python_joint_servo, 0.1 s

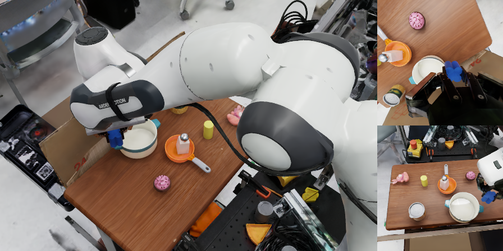R joints 19 29 -10 -101 6 129 34, 652 114 132, 0 2 -100, 48 88 2, 36. Camera 89 405 954, 43 -44 -79, -72 -70 0
arm.servo_j([0.324, 0.500, -0.174, -1.763, 0.110, 2.259, 0.596])
arm.gripper.move(0.036)

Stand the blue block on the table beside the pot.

arm.servo_j([0.405, 0.617, -0.173, -1.657, 0.109, 2.260, 0.807])
arm.gripper.move(0.000)
